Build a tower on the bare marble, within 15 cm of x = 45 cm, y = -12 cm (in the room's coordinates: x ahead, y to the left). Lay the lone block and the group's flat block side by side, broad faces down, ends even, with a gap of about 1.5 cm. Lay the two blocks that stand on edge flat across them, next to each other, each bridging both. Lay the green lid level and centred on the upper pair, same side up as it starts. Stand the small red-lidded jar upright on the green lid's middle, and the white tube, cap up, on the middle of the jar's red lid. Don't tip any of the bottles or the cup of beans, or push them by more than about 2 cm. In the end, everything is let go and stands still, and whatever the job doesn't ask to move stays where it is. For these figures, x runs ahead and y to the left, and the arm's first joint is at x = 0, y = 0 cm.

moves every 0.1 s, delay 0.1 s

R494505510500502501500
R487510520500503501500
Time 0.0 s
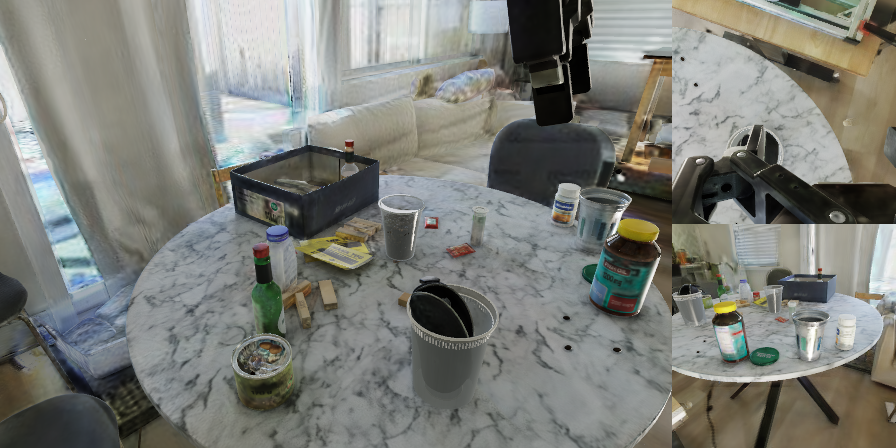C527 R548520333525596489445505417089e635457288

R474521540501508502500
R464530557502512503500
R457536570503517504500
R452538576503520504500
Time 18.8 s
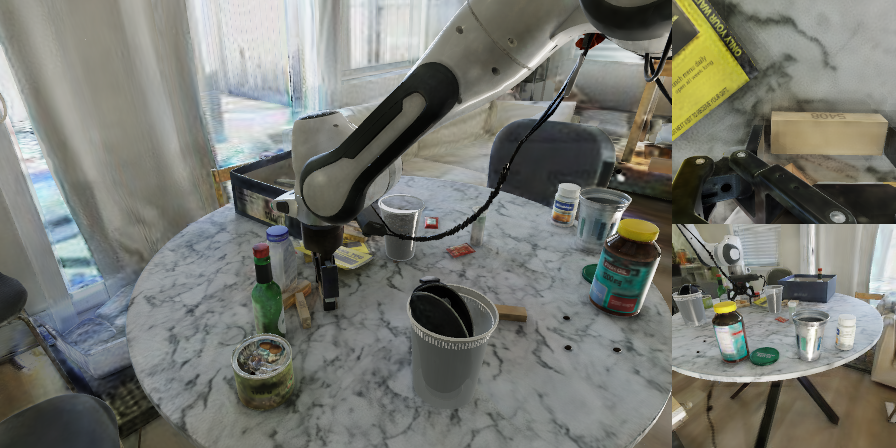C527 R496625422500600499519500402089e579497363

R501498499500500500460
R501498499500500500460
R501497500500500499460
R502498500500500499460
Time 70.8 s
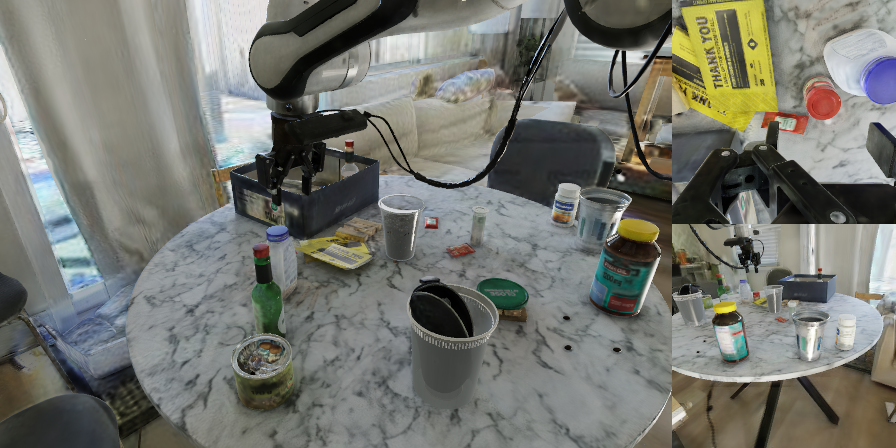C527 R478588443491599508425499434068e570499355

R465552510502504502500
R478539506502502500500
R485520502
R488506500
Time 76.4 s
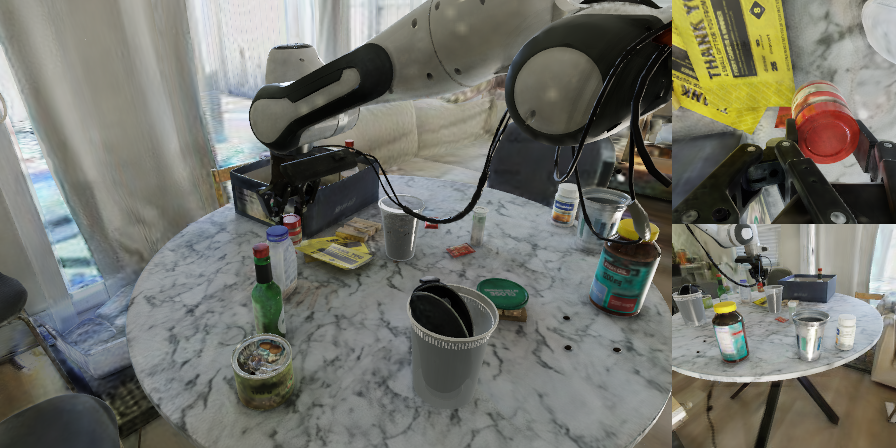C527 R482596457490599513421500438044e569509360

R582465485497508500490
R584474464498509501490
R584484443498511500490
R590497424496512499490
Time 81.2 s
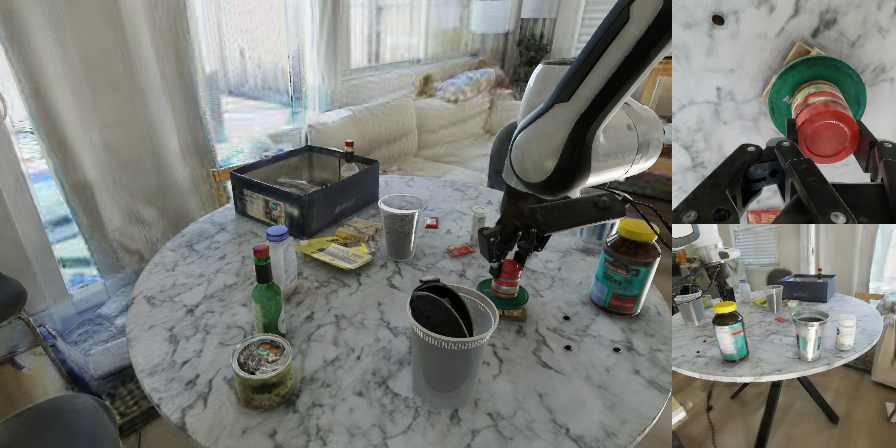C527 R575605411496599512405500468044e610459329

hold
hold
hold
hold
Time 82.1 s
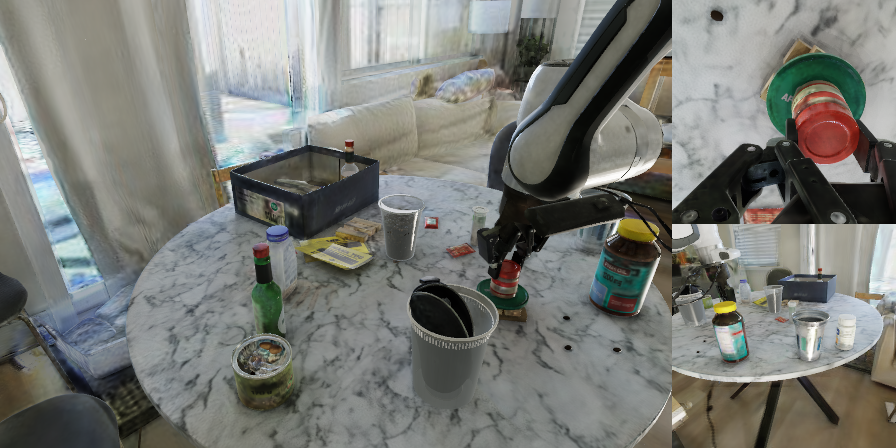C527 R575605411495599513406500466050e610459330

R501498500500500500513
R502487498
R503477497500501499500
R505464511499500499500
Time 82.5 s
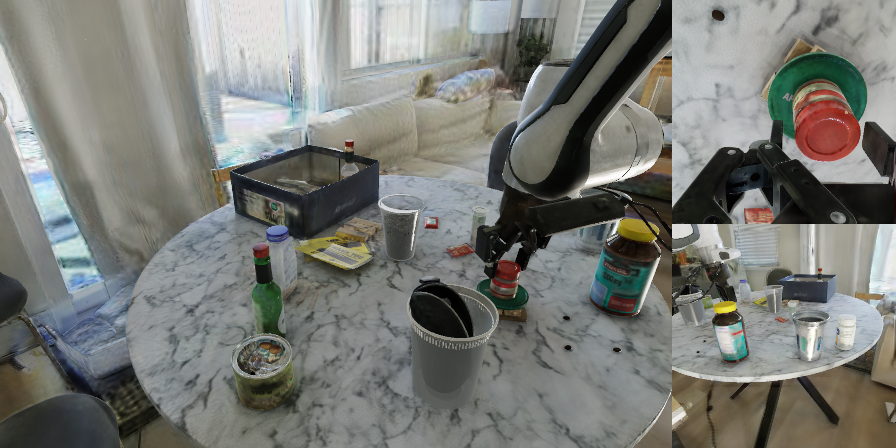C527 R575604412495599513406500466063e611459329

R508454525498499498500
R509459551495500499500
R511470571493500499500
R511483584491500498500
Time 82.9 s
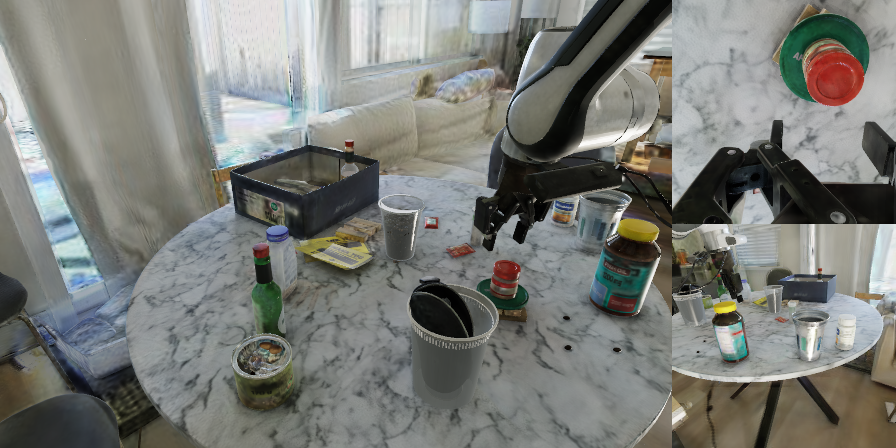C527 R576592423494599512406498466063e612459330

R510494591490500496500
R509503594490500495500
R507507596490499495500
R505509589491499496500
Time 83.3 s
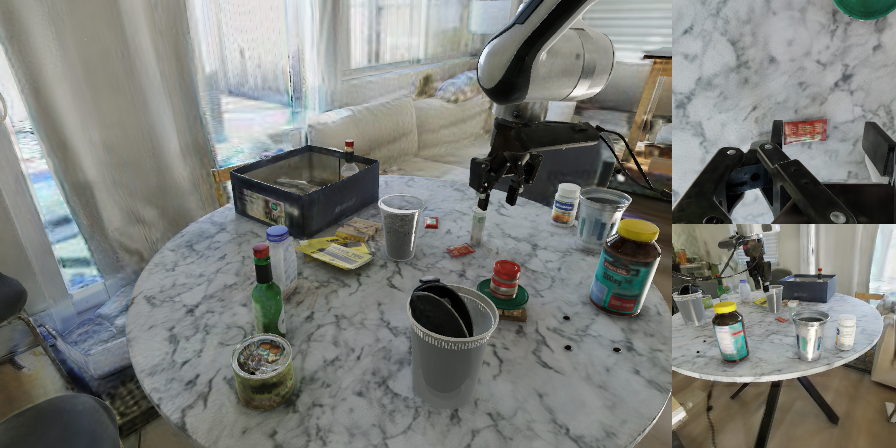C527 R580588449495600505406497467063e606466343

R504510582492499497500
R502515558495500497500
R501518537497500496500
R499514517498500497500
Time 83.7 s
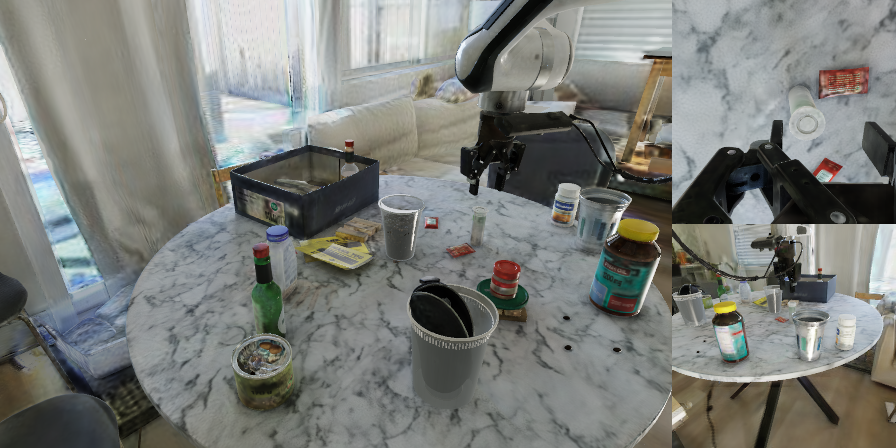C527 R582593469498600502406498467063e601477358

R497506506498500498500
R498498502
R499493501
R500493500
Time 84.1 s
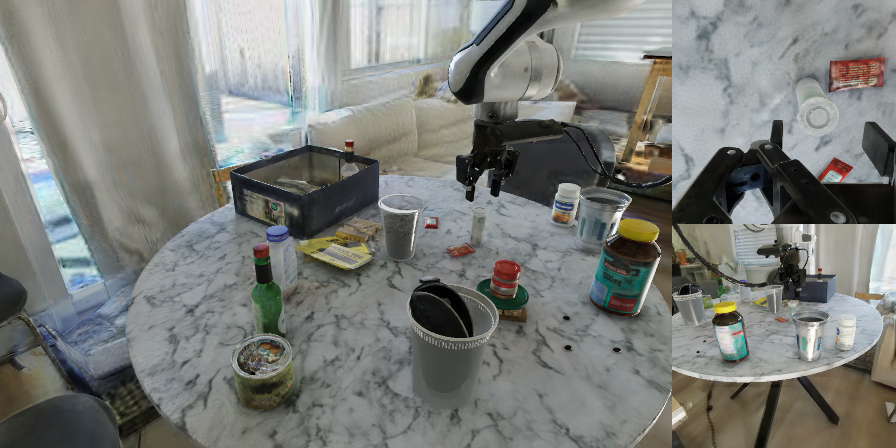C527 R582596470499600501406499466063e600481361

R501494499
R502497498
R502499498
R502500498
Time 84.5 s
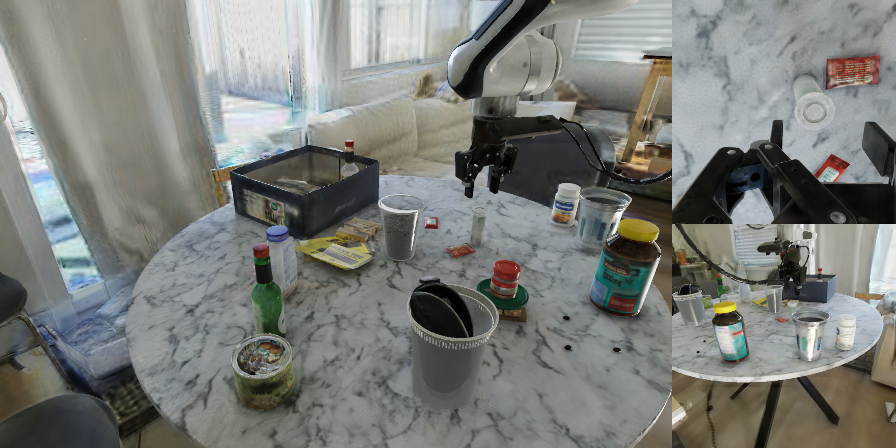C527 R581594470499600500406499466063e600481361

hold
hold
hold
hold
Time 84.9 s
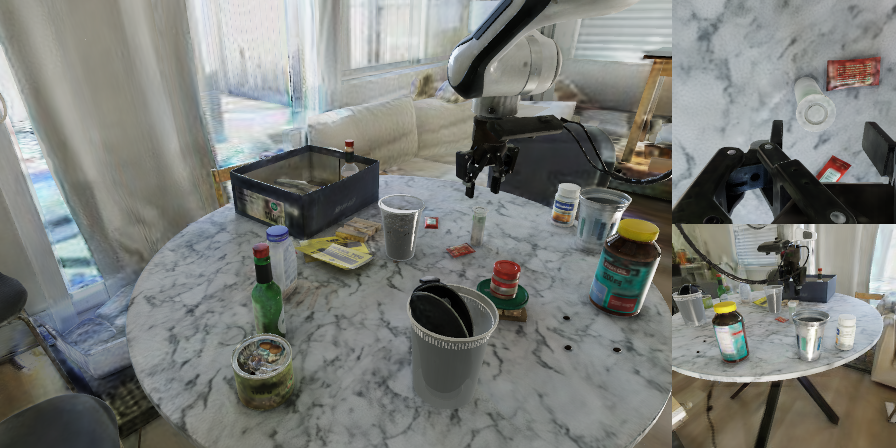C527 R582594470499600500406499467063e600481361

R500510500
R500520500501500500500
R499528500
R498532500
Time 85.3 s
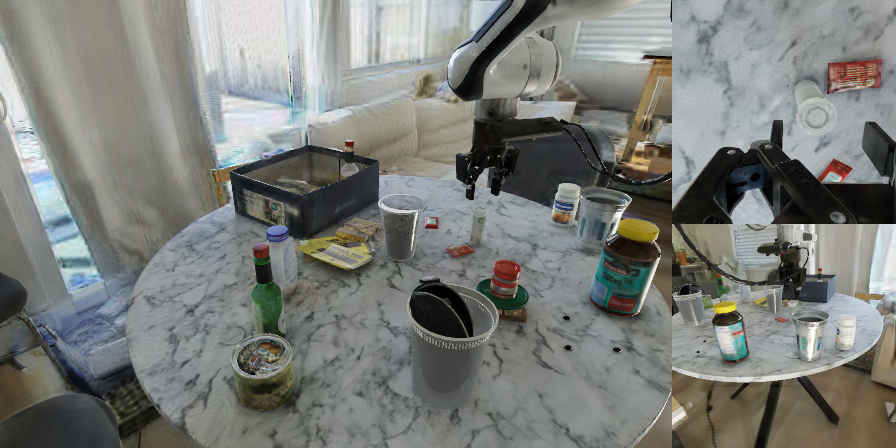C527 R582597470500600499406499467063e599482362

R496528502
R495523502503500503500
R496517502502500502500
R499514502502500501500
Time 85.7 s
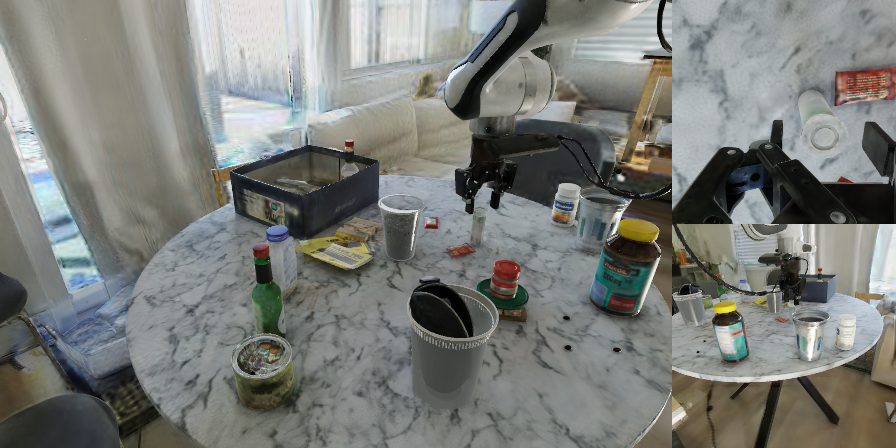C527 R582604469501600498406500467063e598485364

R499510502
R498507503
R498505504
R498503504
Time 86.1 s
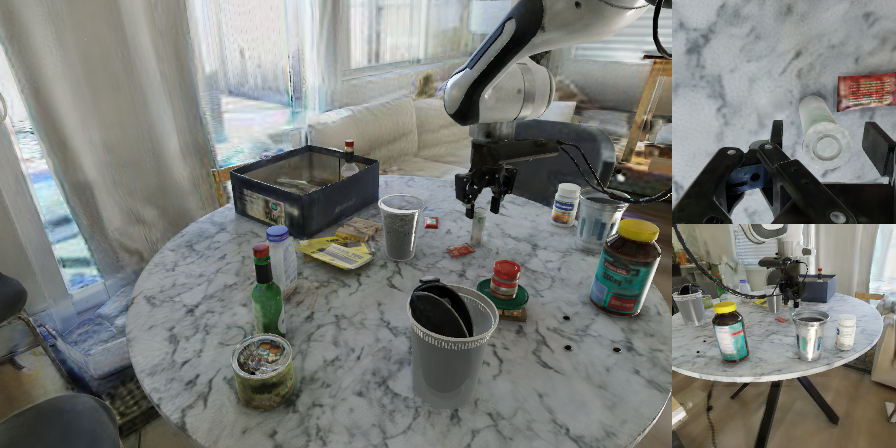C527 R583606469501600498406500467063e598486365

R498503504
R498503502
R498503501
R498502500
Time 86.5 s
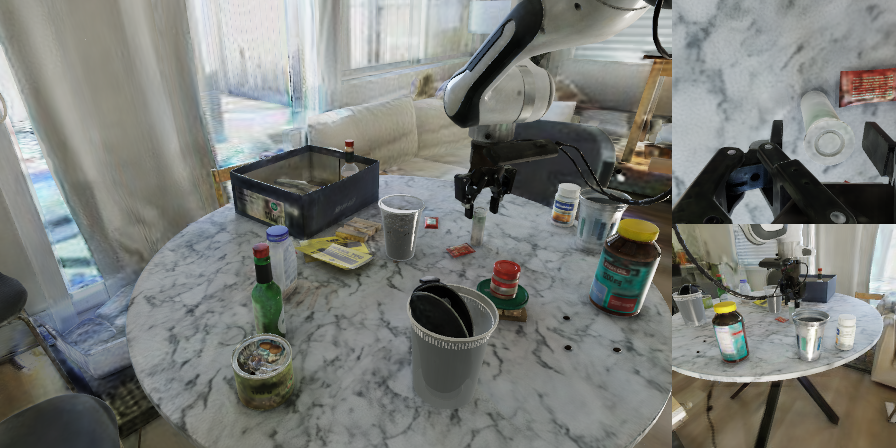C527 R582607470501600500406501467063e598486365

hold
hold
hold
hold
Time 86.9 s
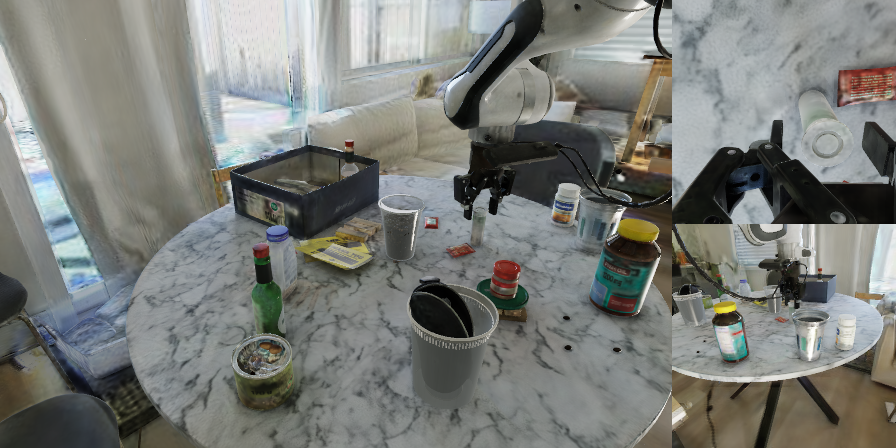C527 R582607470500600500405500467063e598486365

hold
hold
R500499500499499500460
R500498500500499500460
R500498500500500500460
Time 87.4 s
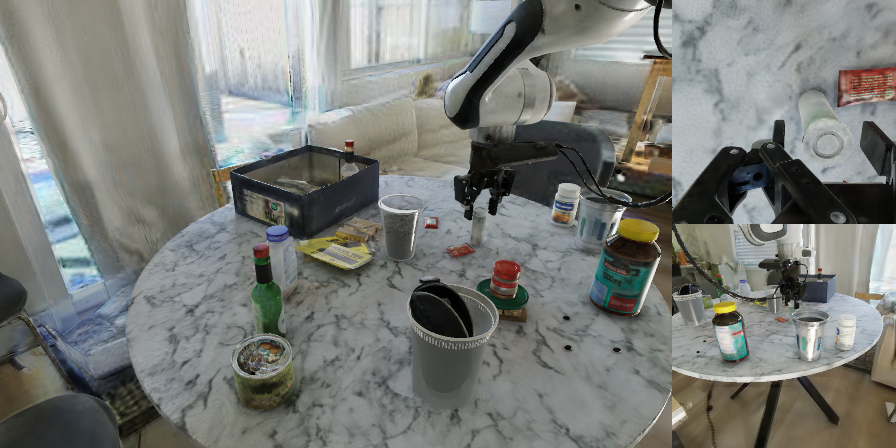C527 R582607470500600500406500467051e598486365

R500498500500500500460
R500497500500500500460
R500497500499500500466
R501488498499500499466
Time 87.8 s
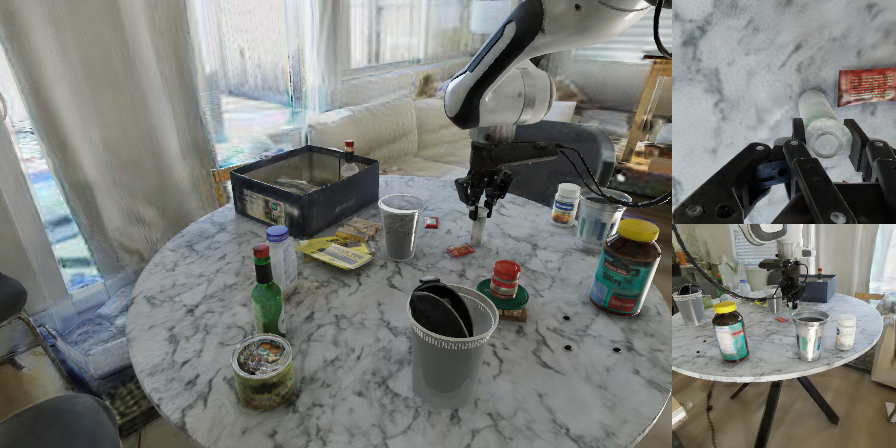C527 R582607470500600500406500467035e598485365

R502479496498500499466
R503467485499501498490
R505458474499501496490
R503456453500501496490
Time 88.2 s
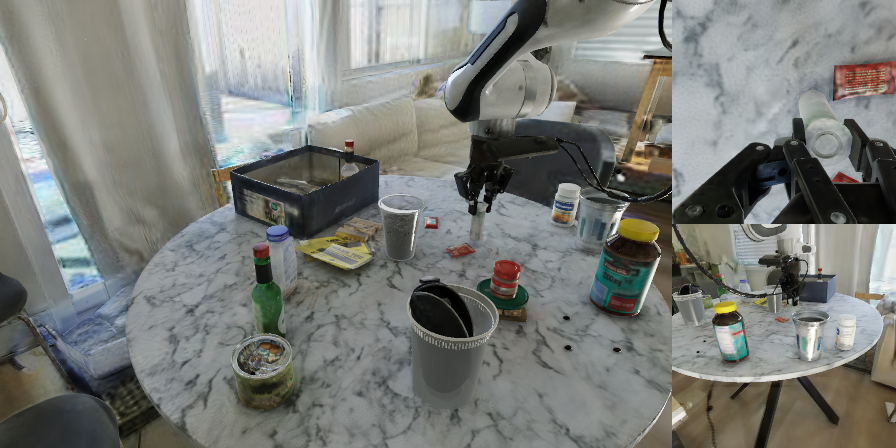C527 R581601470499600501406499466035e599482361

R500458433501502497490
R497462417
R497464409
R497465407
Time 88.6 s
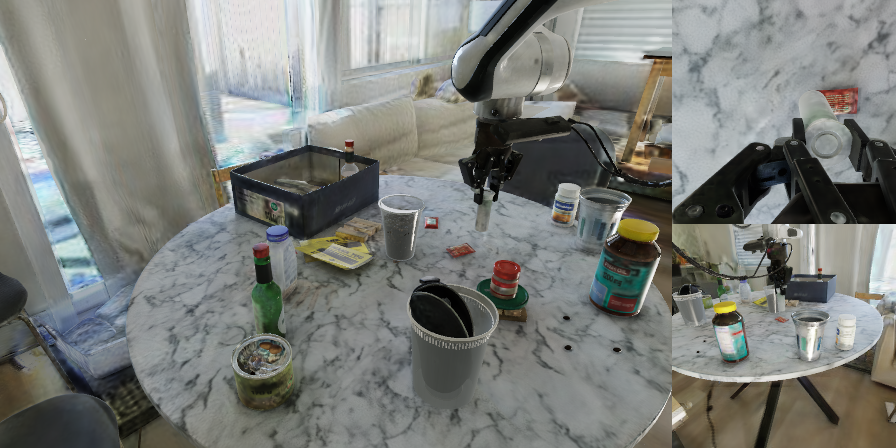C527 R579590453501600501406501466035e603470349

R498465407
R499466408
R499466409501501500490
R500470417
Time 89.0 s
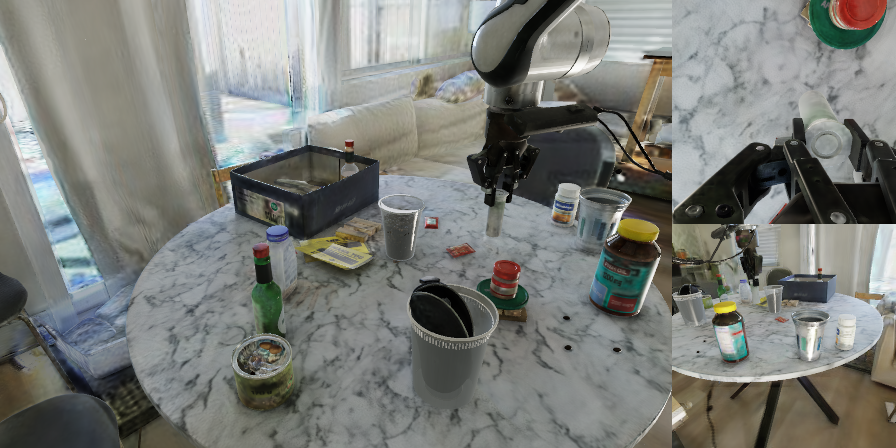C527 R576580430502600500406502466035e612459330

R500474423
R501489445499502500490
R501503464
R503508480
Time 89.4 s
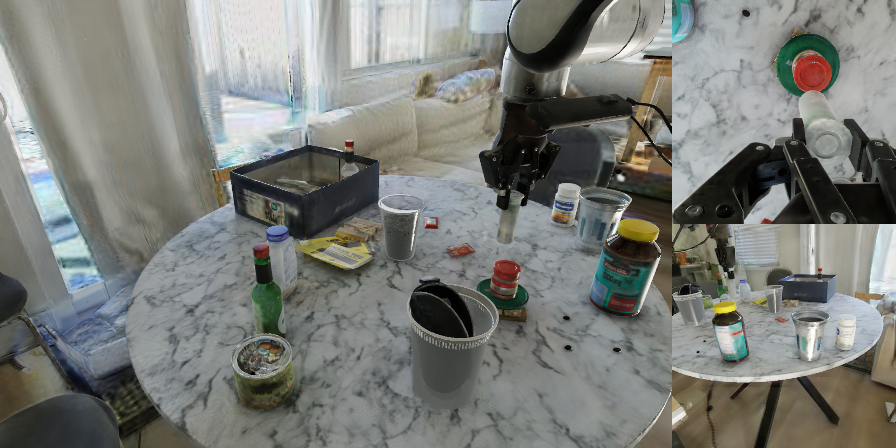C527 R575574413499600501406499466035e621455317

R504509491
R502505496
R501503498
R501502499
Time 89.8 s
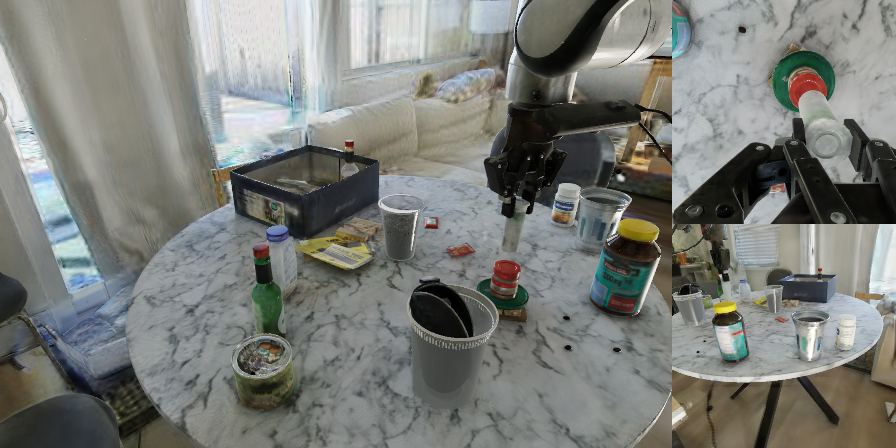C527 R575576410499600499406499466035e622455315

R501502499
R501502499
hold
hold
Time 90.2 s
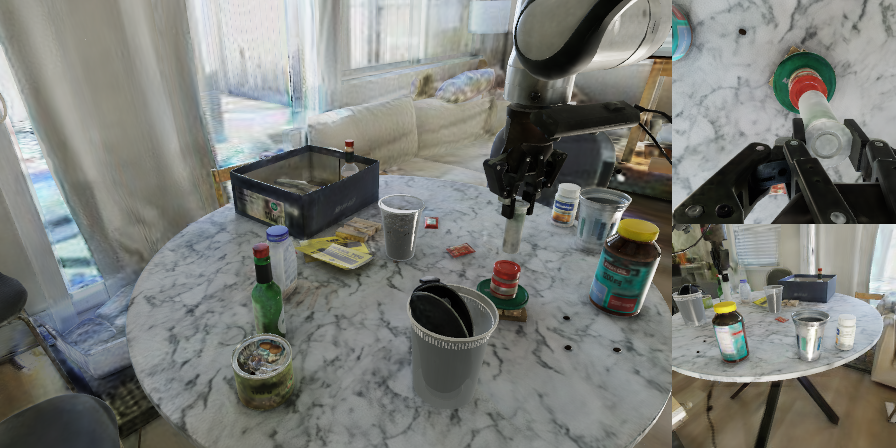C527 R575576410501600500405501467035e622455315

hold
hold
hold
hold
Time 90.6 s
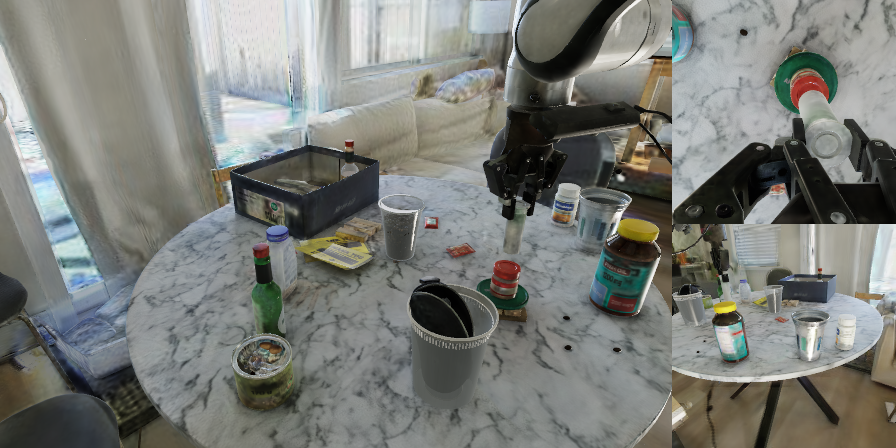C527 R576577410501600500405501468035e622455316

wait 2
R499508501500499502490
R498515502
R498519501
R498520500
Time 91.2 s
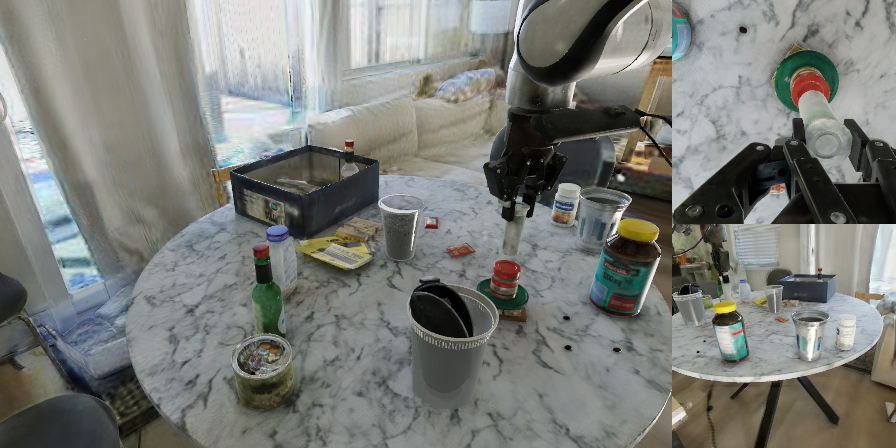C527 R576579410500600501405501468035e622455316

R498518500
R499516501499499500490
R499511501
R498508502
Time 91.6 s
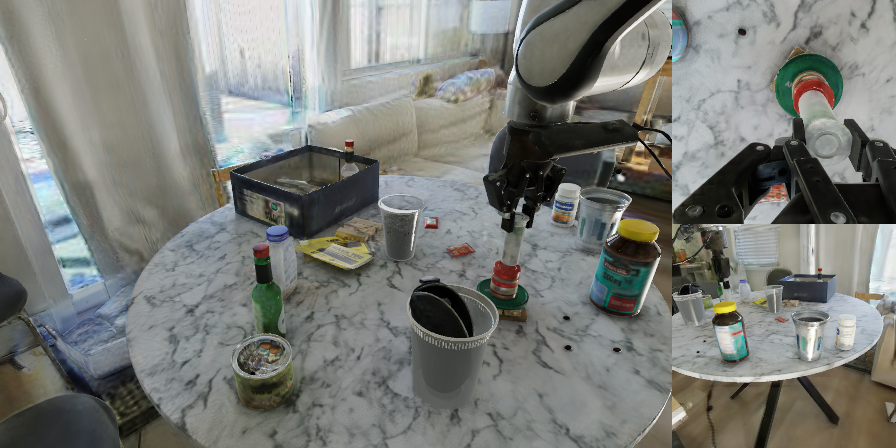C527 R576583410501600501405501468035e621455318

R498505502
R498504502
R498503502
R498503502
R498503502
R498502502
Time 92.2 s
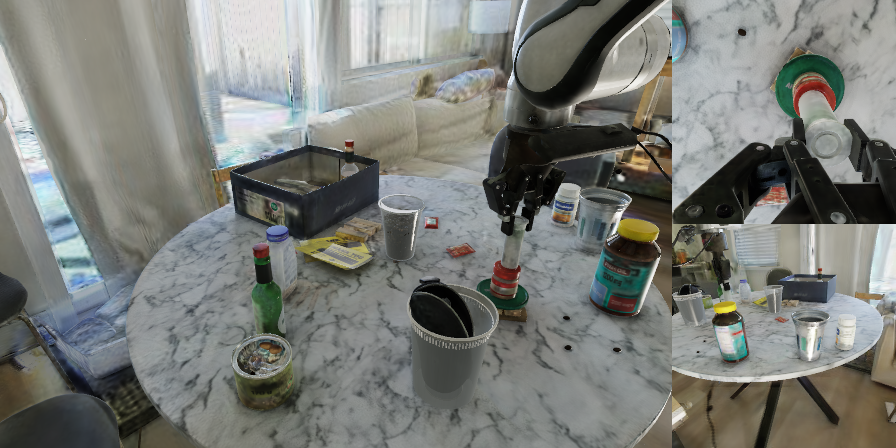C527 R576584410501600501405501468035e620455318

R498501502
R499500502
R499499502
hold
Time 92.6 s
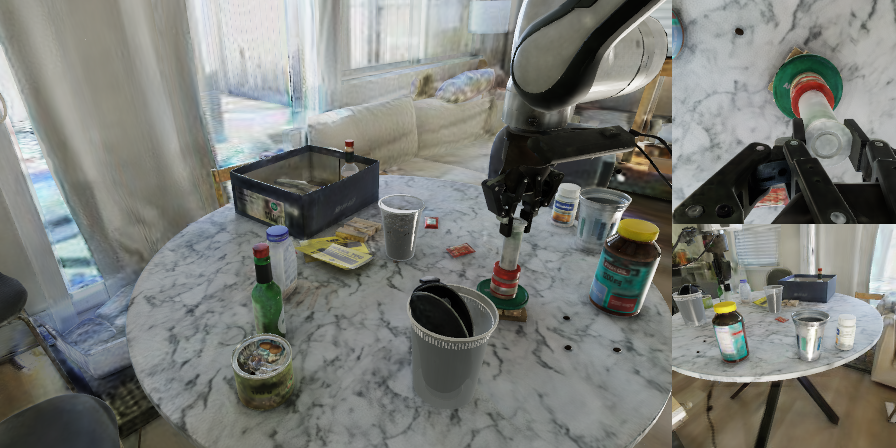C527 R575584410500600501406501467035e620455319

hold
hold
hold
hold
R501499499499500500518
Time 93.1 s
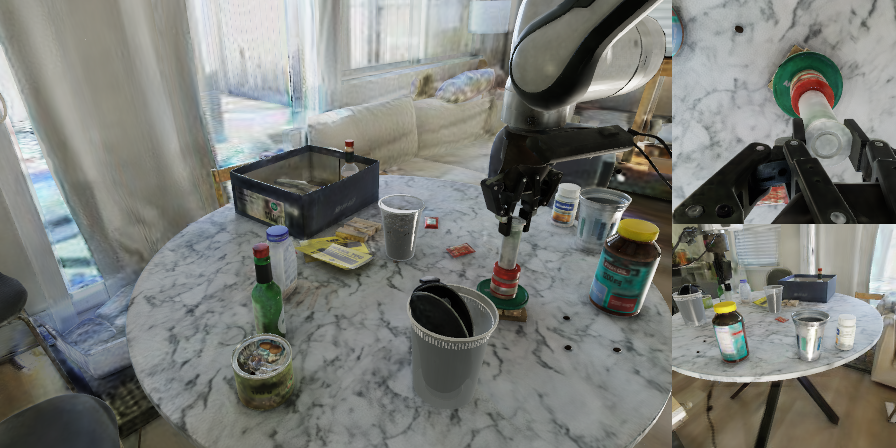C527 R575584411500600501406501467035e619456319

R501499499499500500518
R501498499499500500518
R502498499499500500512
R503488498499500499500
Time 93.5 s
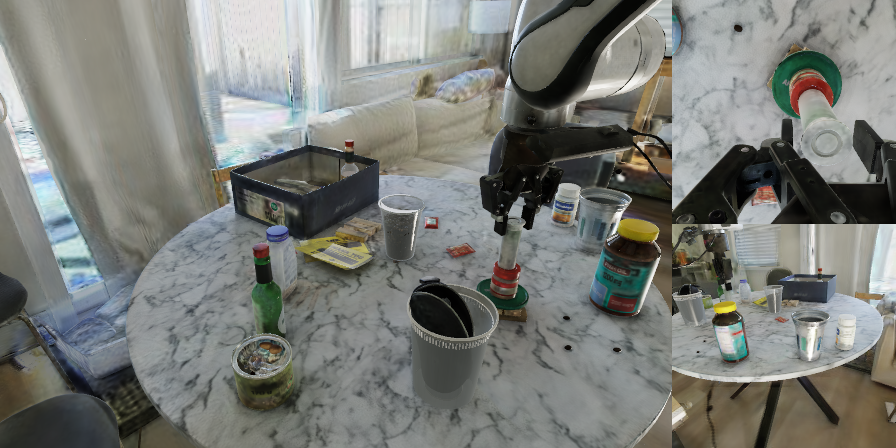C527 R575584411500600501406500467053e620455319

R505478497499500498500
R505460497
R506444497500501498500
R512436490
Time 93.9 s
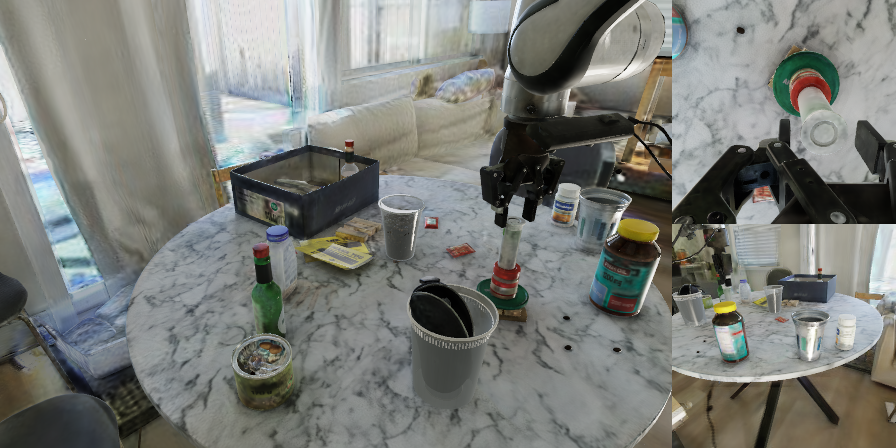C527 R575577411501600498406500467053e622455316

R518434483502501498500
R518448479502501499536
R516463477502501501536
R511480482502501500533
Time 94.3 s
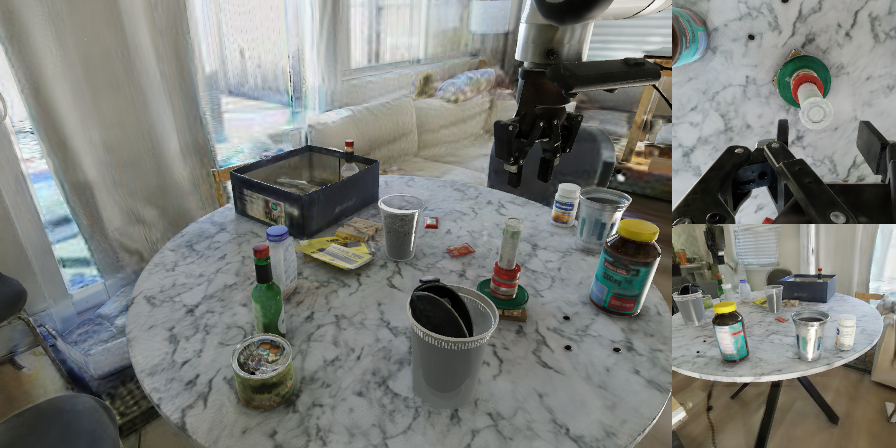C527 R578560408499600498406499466064e629455308

R509493487502501499524
R507501491502501498515
R507503493501501498506
R507503495501501498500
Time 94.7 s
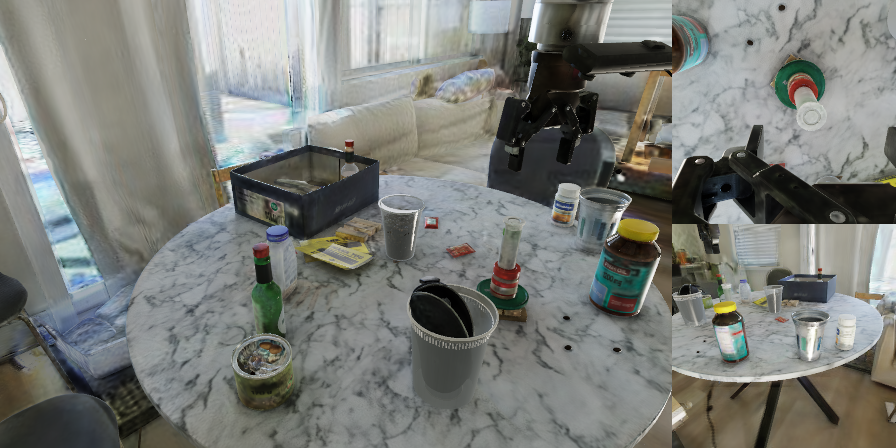C527 R579558405498600498406498466089e632455304

R506501496502502498500
R505500496
R503499497
R501499498
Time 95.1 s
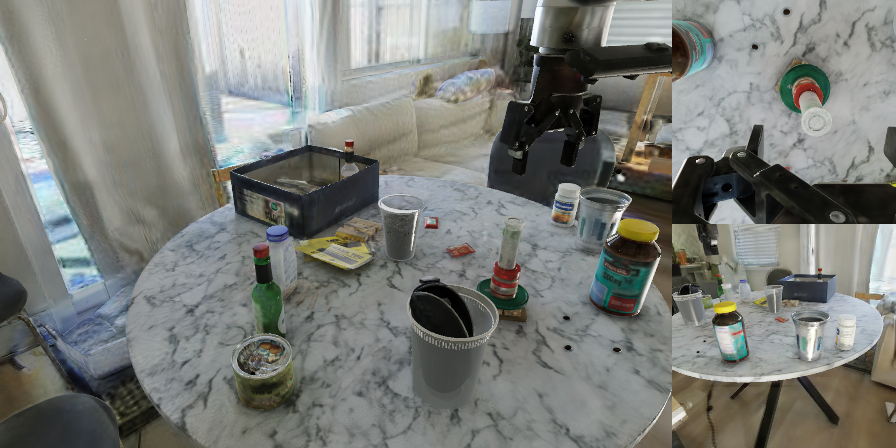C527 R580558404500600499406500467088e633455303

hold
hold
R499501502
R499501503
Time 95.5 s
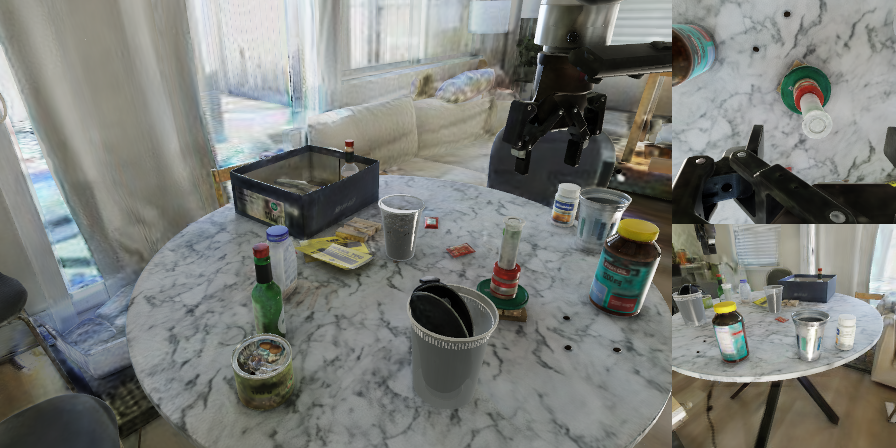C527 R580558404500600500405500468088e634455302

R499501503
R499501502
R499501502
R499501501
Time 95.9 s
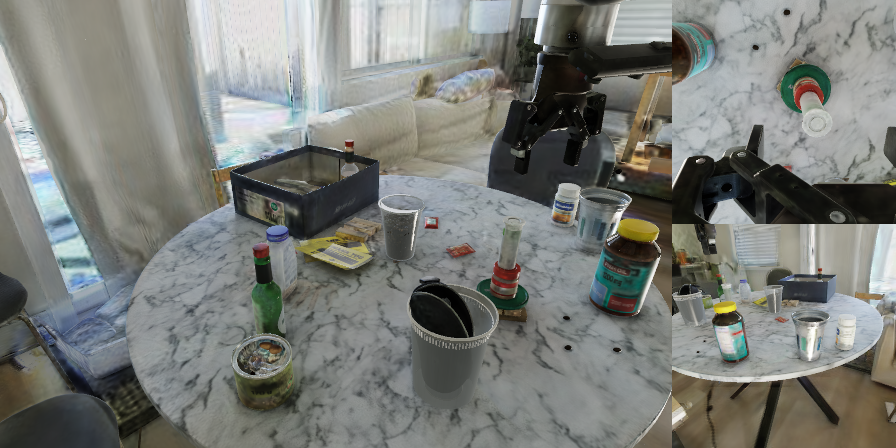C527 R580558404500600500405500468088e634455302

R500501501
hold
hold
hold
